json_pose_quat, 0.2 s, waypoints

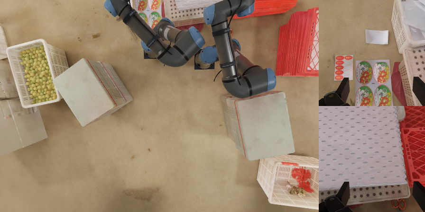R 375 -184 574, 45 11 -89, 23 -97 -1, 87. L 354 357 581, 48 10 -87, 21 -98 0, 88. Camera -242 -56 1617, -15 8 -99, 21 -97 -11
{"right": {"position": [0.375, -0.184, 0.574], "rotation": [0.031, -0.965, -0.112, -0.234], "gripper": 0.087}, "left": {"position": [0.354, 0.357, 0.581], "rotation": [0.027, -0.963, -0.101, -0.250], "gripper": 0.088}}

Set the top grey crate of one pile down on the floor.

{"right": {"position": [0.385, -0.233, 0.574], "rotation": [-0.007, -0.973, -0.074, -0.220]}}
